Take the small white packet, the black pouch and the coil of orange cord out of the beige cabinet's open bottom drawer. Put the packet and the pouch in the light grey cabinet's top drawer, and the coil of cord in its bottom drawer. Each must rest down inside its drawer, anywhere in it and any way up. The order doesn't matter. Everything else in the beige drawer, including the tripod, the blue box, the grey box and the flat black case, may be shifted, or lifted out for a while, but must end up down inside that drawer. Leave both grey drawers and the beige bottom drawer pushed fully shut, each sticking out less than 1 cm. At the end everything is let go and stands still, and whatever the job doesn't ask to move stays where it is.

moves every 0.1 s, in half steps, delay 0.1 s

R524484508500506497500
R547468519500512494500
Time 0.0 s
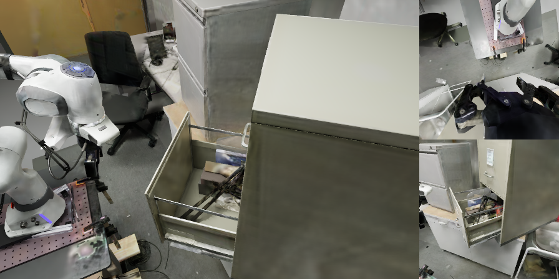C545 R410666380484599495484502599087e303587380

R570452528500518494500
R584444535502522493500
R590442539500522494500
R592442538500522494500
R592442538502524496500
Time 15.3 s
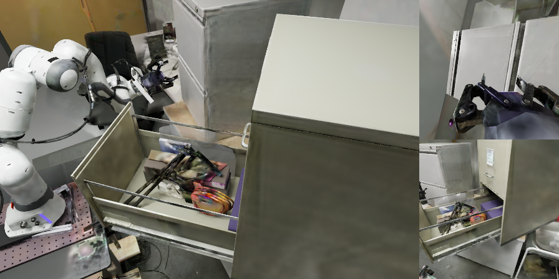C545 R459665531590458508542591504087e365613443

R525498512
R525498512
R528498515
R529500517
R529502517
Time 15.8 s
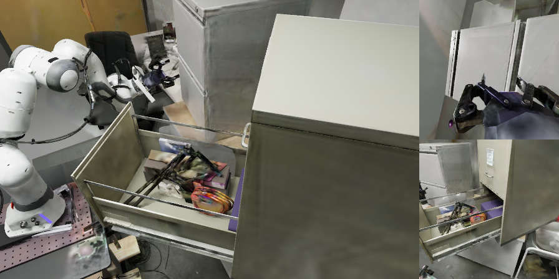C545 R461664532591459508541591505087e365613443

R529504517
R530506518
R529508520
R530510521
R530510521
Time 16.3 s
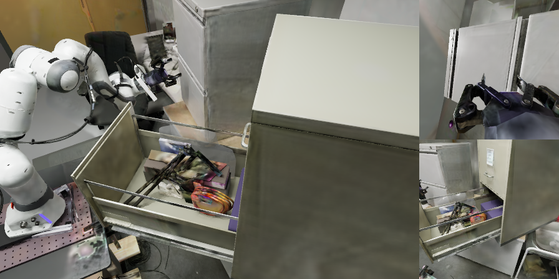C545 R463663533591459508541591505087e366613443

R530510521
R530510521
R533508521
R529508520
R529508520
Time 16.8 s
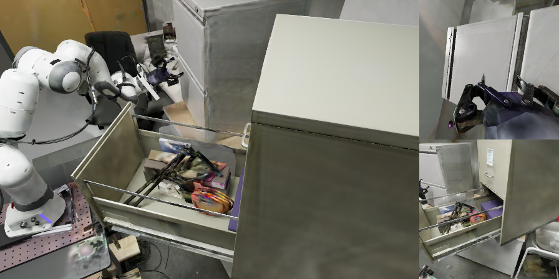C545 R466663534591459508541591505087e367615444

R529508520
R530506518
R532506520
R533504518
R533504518
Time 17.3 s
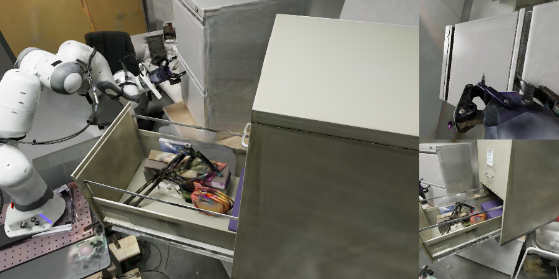C545 R469662536591459508541591505087e368616444

R532506520
R532506520
R532506520
R532504520497504497500
R532504520497504497500
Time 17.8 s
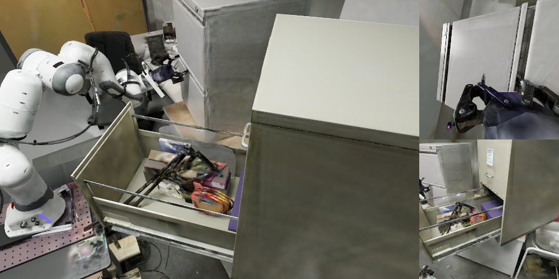C545 R472661537591459508540591505087e369617444

R533504521
R532504520
R536504521
R535504520
R500500500500500500500
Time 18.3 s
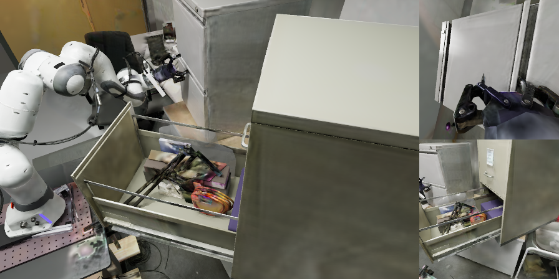C545 R473661538591459508541591504087e369617445

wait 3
R500482500502500496500
R497464500502502493500
R496448501503502489500
R494430500503504486500
R480428496504504483500
R466426493504504483500
R448426485504504483500
R429426479504504483500
R406428469504504483500
R391428462505504485500
R381428457505504485500
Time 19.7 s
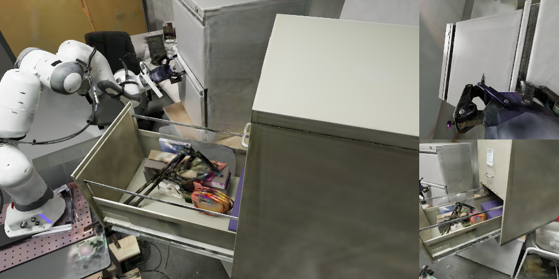C545 R467661535591458508542591503088e366614444

R377428455505504485500
R376428454505504485500
R376428454503504486500
R376428454503502486500
R377428455503502486500
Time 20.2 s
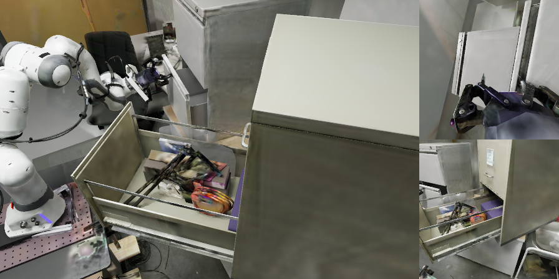C545 R450661528590458508542591503088e359607441

R379428454505502485500
R379430454506502486500
R379430454506504486500
R379430454506504486500
R382430454505504485500
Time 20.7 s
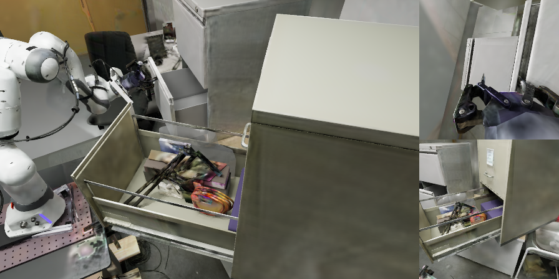C545 R433661521591458508542591503088e353601437

R382430454505502485500
R382430454505502485500
R382432454506502486500
R390432457506504486500
R397432459506504486500
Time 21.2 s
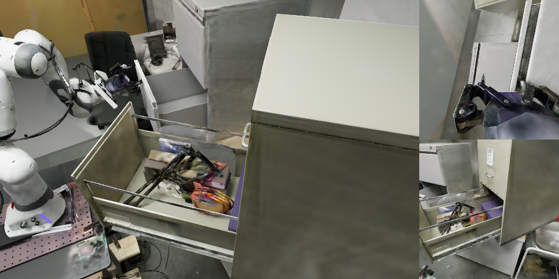C545 R417661515590458509542591503088e346597434

R423432470506504486500
R430432475506504486500
R437432476508504485500
R446432479508504485500
R447432481508504485500
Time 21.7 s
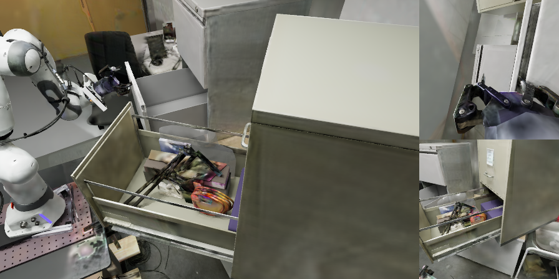C545 R408660511590458509542591503088e342595433

R448432480508504485500
R454432483506506486500
R454432483506506486500
R454432483508506488500
R457432483508506485500
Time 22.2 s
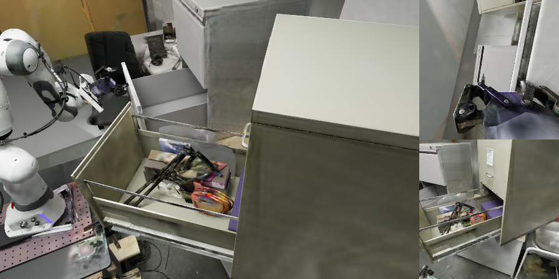C545 R405660510590458510542591503088e341595432

R454434483508506485500
R454434483508506485500
R454434483508506485500
R457434483506506486500
R457434483506506486500
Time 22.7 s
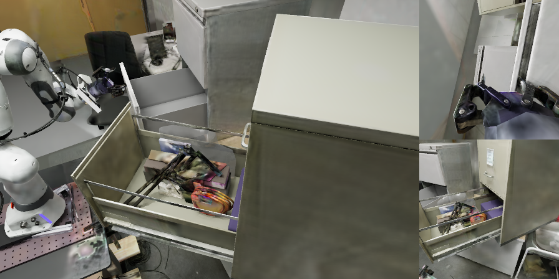C545 R403660509590458509542591504087e340594432

R457434483506506486500
R457434483506506486500
R457434483506506486500
R458434484506506486500
R458434484506506486500
R458434484506506486500
R467452487506506489500
R475470490505506493500
R483486494502506496500
R492504497501504499500
R487518495
R482530492501504501500
R461534484
R443532479503506500500
R438512462503514503500
R438490448503520506500
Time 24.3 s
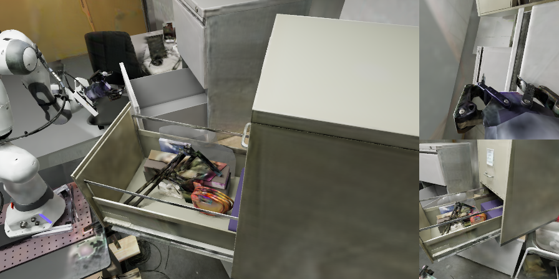C545 R398665505591460509540592502087e339594431

R465456432504532513500
R488428419505540520500
R517416419506544524500
R537418425509544527500
R554430431510542529500
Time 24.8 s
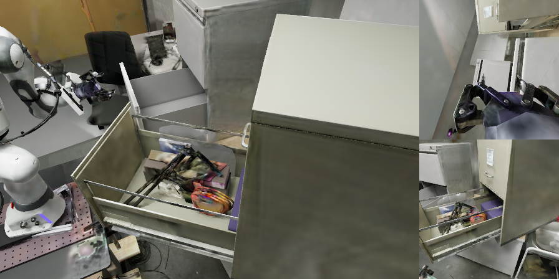C545 R395656491594469487531595498087e334590424

R562442437509542530500
R565452443509542530500
R566456447510542532500
R564460449510542532500
R564460449511542533500
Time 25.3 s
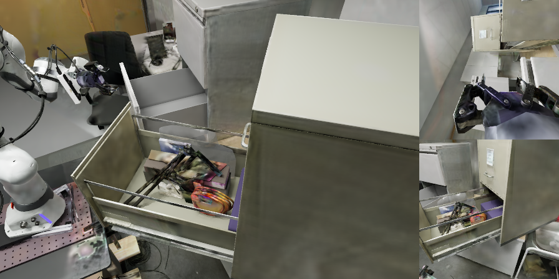C545 R407646478592485463515599499087e331585411

R564462449513542532500
R563462450513542532500
R563466450514540533500
R563470450517540533500
R564472449519538532500
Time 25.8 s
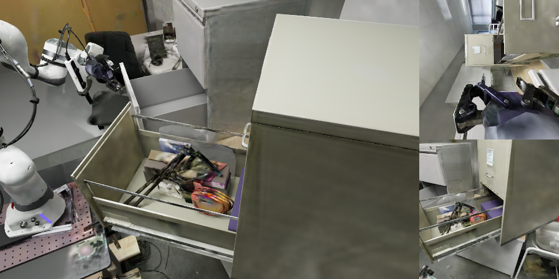C545 R419639466580503441500600506087e332584407

R564474449520538533500
R564478446521536532500
R564482446523536533500
R564486446524534532500
R563488447526534531500
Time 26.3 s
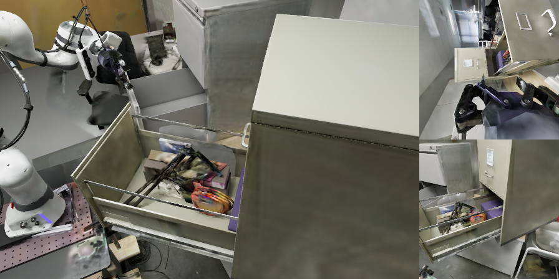C545 R431635453563524426487597521087e334583404

R564492449527534529500
R564496449530532530500
R566500450531532528500
R569504450533530527500
R567510452533530524500
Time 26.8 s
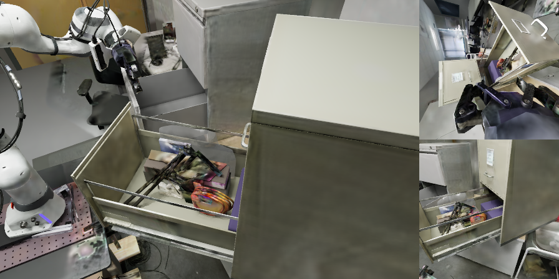C545 R442633439543546422481589542087e338584403

R568514453534528523500
R568518453533528521500
R571520453535528520500
R571524453535526517500
R571526453535526514500
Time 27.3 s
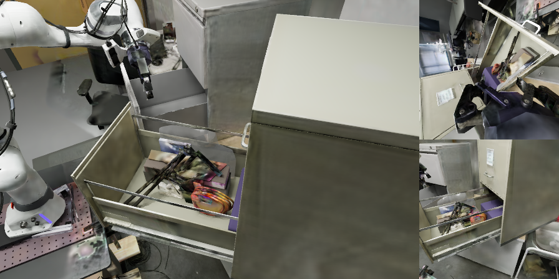C545 R453635426524565428483575563087e343584401

R570528452536526510500
R568530453536524510500
R567532452537524507500
R567532452537522504500
R566534450537522501500
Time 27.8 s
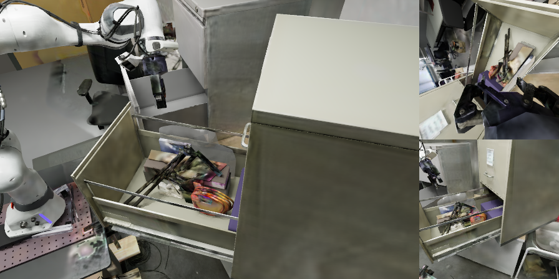C545 R463640413512581443494558581087e348585399

R567536449537522501500
R566538447537522499500
R566540447537520499500
R566542447535520497500
R566542447535520497500
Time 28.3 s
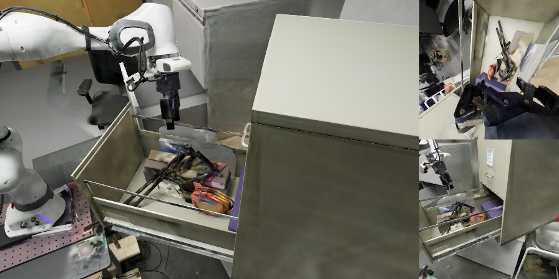C545 R473646400508592462510537592087e351585396

R566544447534520496500
R566544447534520496500
R567546449534518496500
R567550449531516496500
R567556449528512495500
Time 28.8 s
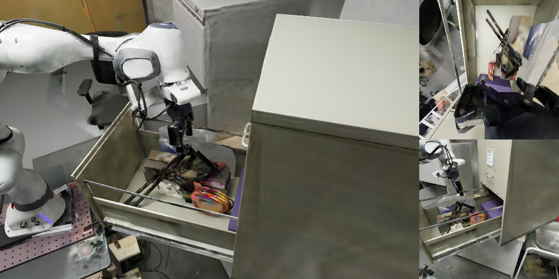C545 R482653387510598483525515596087e356587392

R567560452524508497500
R561568457520502498493
R555570465513498499493
R546558479508496500495
R540554487506494500500
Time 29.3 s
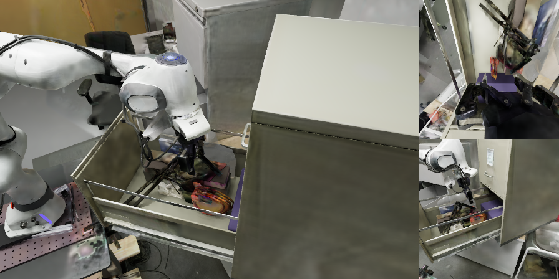C545 R490663377513599493530503595080e361589391

R534548493504494502500
R529542493504492502500
R526540493504492502500
R524536494503494503500
R521530497503494503500
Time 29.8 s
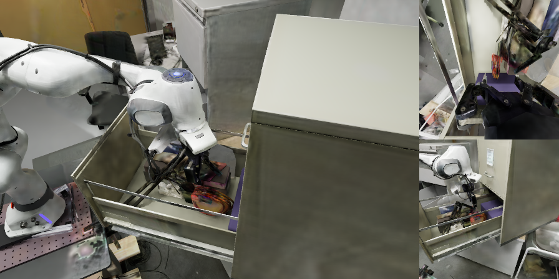C545 R493669374513599495529501596080e365590390

R520528498501494501500
R521528499501494501500
R520528498504494502500
R520530498504494502500
R517526498503494503500
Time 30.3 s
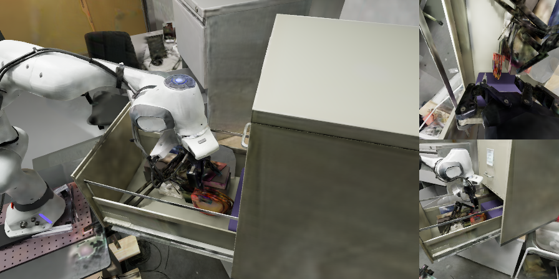C545 R495672373514599495528501596080e367591390

R514522501
R513518505
R512514508
R512514508
R512514508
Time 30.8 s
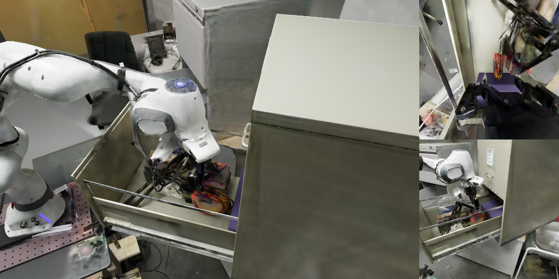C545 R495673372514599496527501596080e368592390

R514512506
R514508503
R511502500
R506498500
R501496499
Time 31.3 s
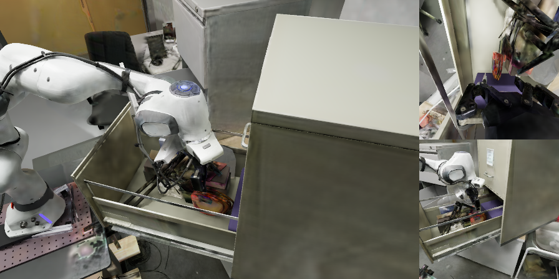C545 R497675373513599496526500597080e370593390

R497496500
R494496500
R493498501
R493500501
R494500503
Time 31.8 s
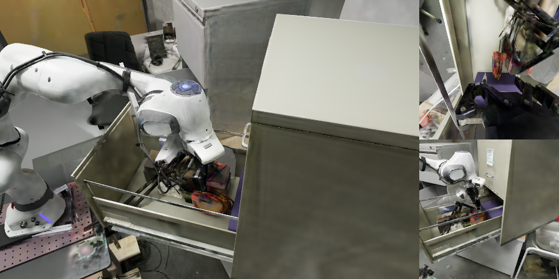C545 R497675373513599496526500597080e370593390

R496500501
hold
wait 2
R504520499501504499491
R510542499501508499491
R514564495501510499488
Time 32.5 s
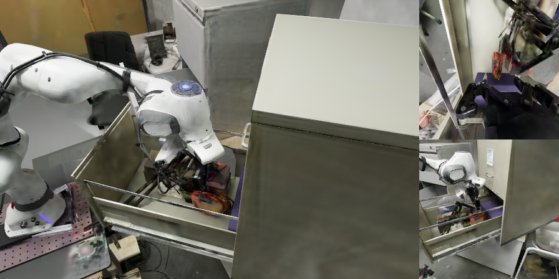C545 R497676373512599497526500597071e371594390

R519576494500512497495
R519564494500510497500
R517556495499510496495
R513546496499508496494
R511540498499508496500
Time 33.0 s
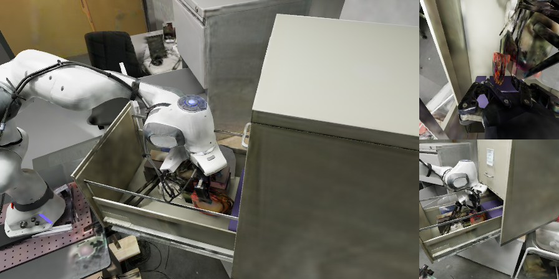C545 R499686372511599497529500596060e374596391

R509532498500506494500
R509528498500506494494
R507526499500506494494
R506526497500504497500
R506528497500504497500
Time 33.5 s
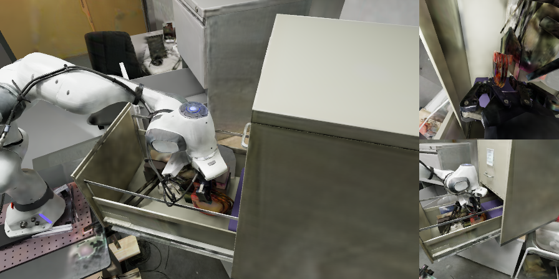C545 R499691372511599497530500595054e376597391

R507528496499504496500
R509528498499504496500
R507522496500504494460
R506516497500504494460
R506512497500504494460
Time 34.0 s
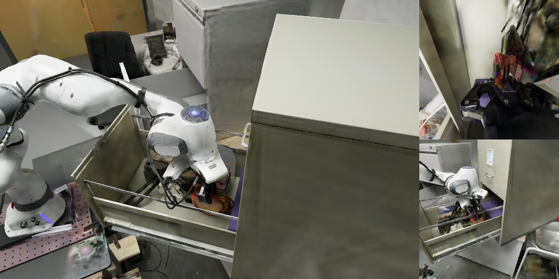C545 R499694372511599497530500595041e377598391

R504508499500504497460
R503508497500504497468
R503510497500504497475
R503510497500504497475
R501510499500504497475
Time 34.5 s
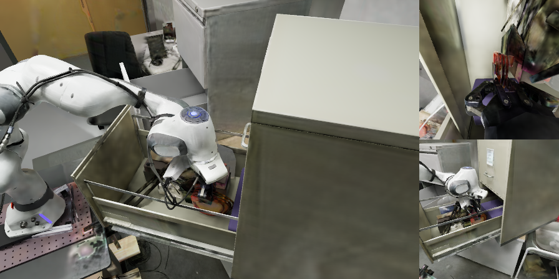C545 R500694372512599497531500595025e377598391

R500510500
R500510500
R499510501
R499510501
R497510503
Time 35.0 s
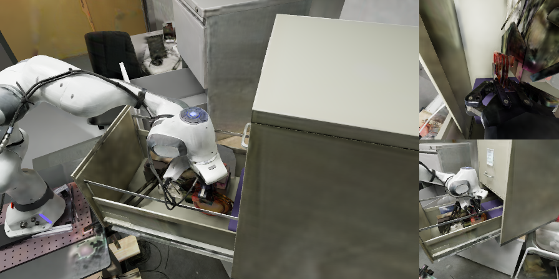C545 R500694371513599496532499595024e377597391

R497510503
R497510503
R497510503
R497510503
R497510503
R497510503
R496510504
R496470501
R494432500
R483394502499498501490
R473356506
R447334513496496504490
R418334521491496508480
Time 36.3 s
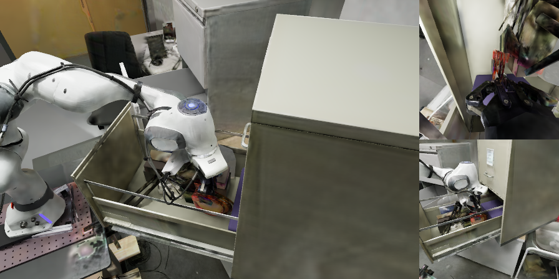C545 R499680372514599497531498595010e372595391

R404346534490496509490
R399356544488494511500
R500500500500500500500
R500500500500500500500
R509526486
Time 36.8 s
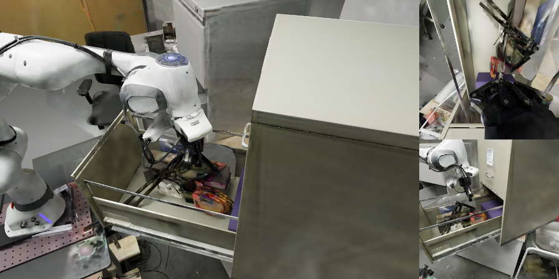C545 R491662376513599496530500596000e362589390

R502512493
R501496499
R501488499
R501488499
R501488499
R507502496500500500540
